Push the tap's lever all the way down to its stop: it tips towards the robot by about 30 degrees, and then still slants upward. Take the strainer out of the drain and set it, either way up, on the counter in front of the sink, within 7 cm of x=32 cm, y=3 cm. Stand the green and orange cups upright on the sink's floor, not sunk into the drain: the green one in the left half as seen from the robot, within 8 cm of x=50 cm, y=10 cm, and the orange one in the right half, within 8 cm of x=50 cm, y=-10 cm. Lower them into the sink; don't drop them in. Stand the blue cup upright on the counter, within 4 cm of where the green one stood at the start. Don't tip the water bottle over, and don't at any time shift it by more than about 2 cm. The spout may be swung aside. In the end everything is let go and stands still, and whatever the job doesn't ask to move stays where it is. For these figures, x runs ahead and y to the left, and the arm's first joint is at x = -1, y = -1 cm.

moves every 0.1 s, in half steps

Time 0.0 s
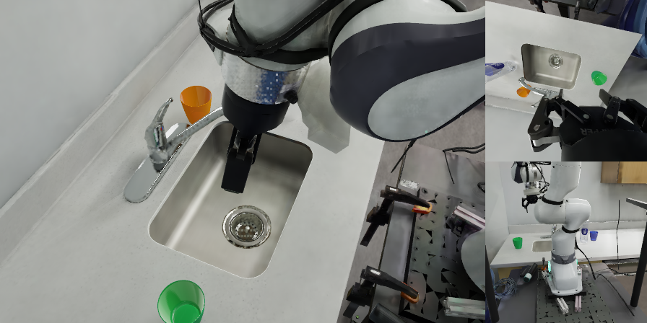C551 R499610341486599509477506403088e621507323

R487504523500502500460
R475510544499502498460
R450520586498506496460
R425528622497506495460
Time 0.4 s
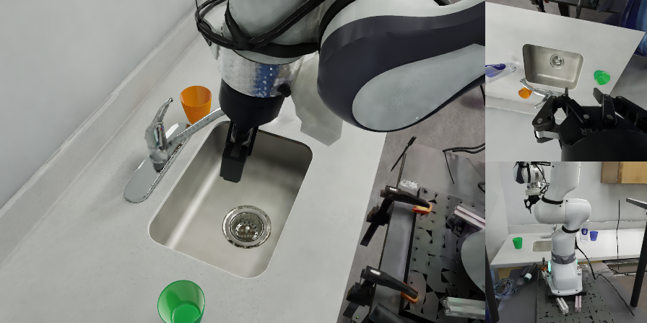C551 R498612346487599509475505403060e617507326

R404538646495508494460
R392546657493510490460
R384552659492512488460
R382554655492512488465
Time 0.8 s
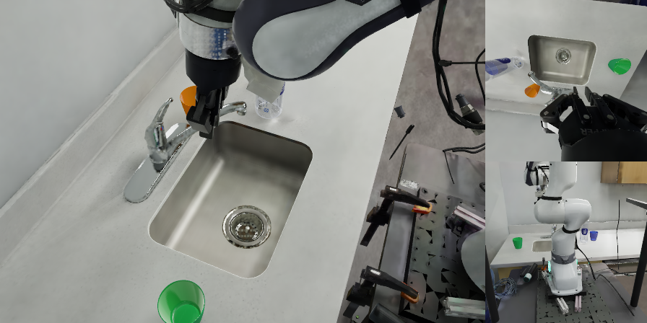C551 R486617368490599506468503405021e600510335

R383552653493512486475
R385550652493512486484
R385550652491512487495
R386550653492510488500
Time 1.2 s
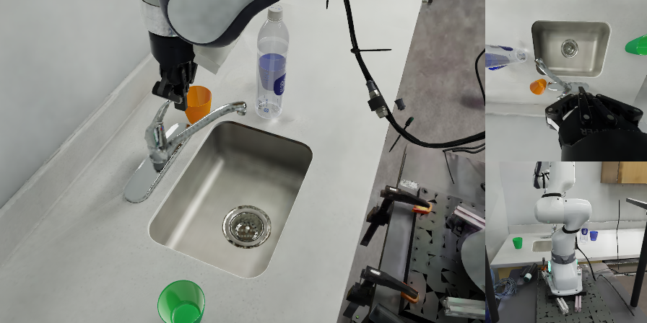C551 R472625389496600503461501408001e581519347

R393554643493508490500
R400558630494506492500
R418554598495502494500
R435548574
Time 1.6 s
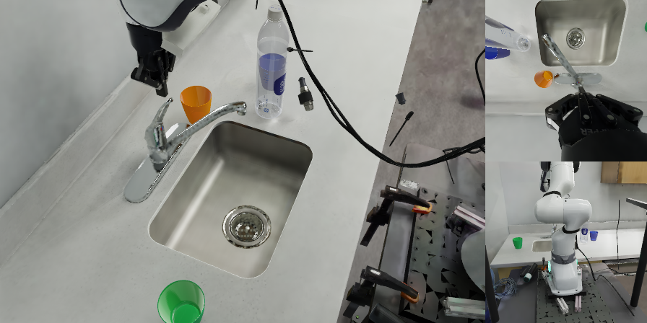C551 R461634407499600501458500409001e567533358

R454536546
R468526530
R480510517
R489500513
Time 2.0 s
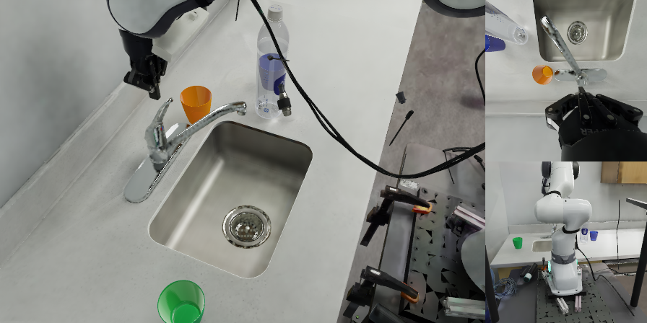C551 R456639411500600500457500410001e562541361

R494494510
R496492506
R498492505
R498496505
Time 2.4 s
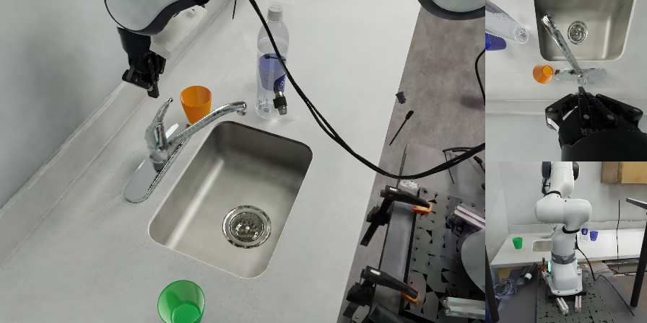C551 R456638411500600500458500409001e561542361

R500498504
hold
hold
hold
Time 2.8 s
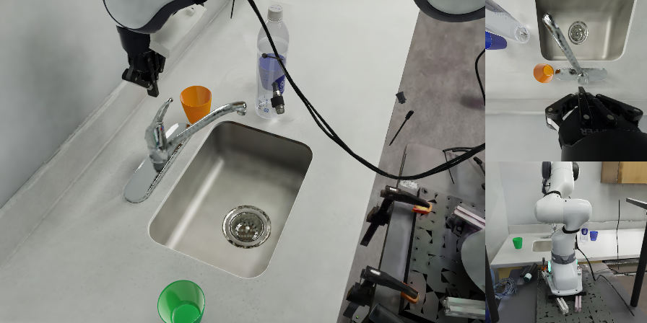C551 R456638412500600500459500409001e561542362

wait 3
R514508493
R528518485
R544522477
R559522470
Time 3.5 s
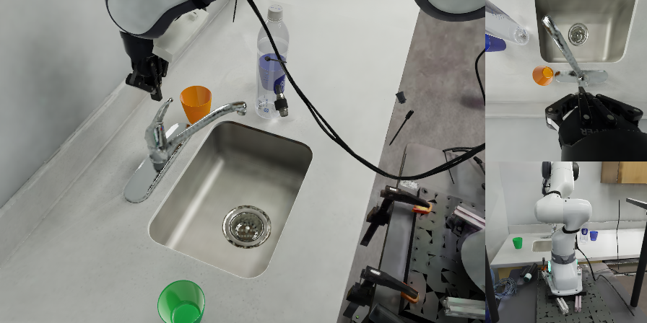C551 R458641411502600499459500409001e561542361

R568514465
R574506460
R576510456
R577520453
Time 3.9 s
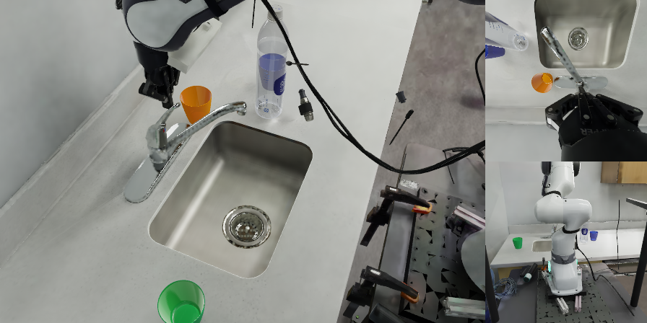C551 R464644407501600499459500409001e565536360

R575534457
R569544460
R560544467
R552542475
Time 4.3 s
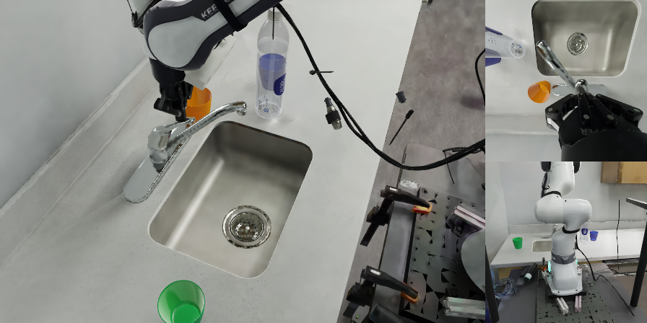C551 R470649403502600499460500408000e568533358

R541528483
R533516490
R533514490
R533514490
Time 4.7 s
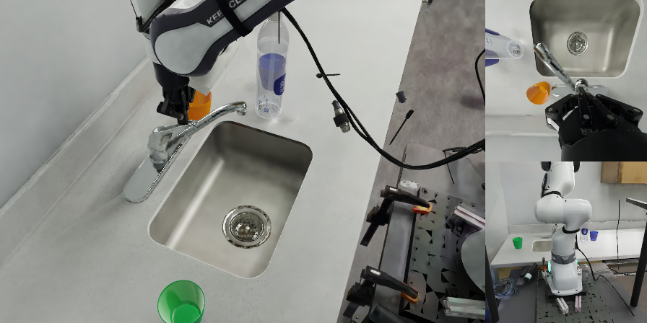C551 R470650402500600500460500408000e568532358

R533514490
R533514490
R533514490
R533514490
R514490497
R493464504
R495440503
R498420501
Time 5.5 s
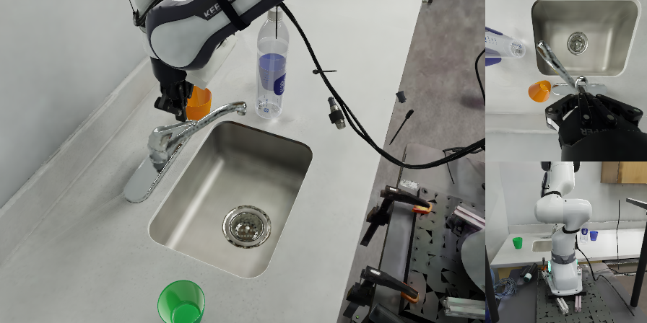C551 R469646403501600500460500408001e569531357

R526442468500504500530
R556472435500504500530
R586522400500504500527
R608560373500504500517
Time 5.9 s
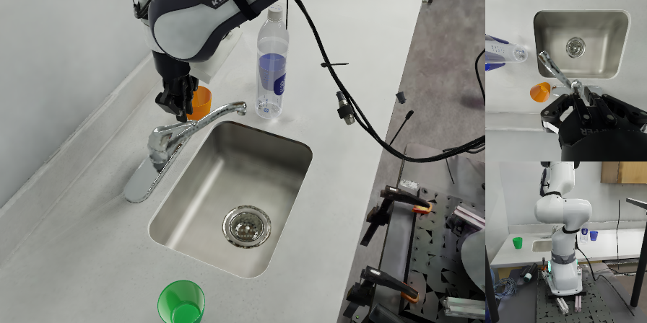C551 R474643397502600499460500408027e572527355

R611594375500502500508
R614616385500500500500
R500500500
hold
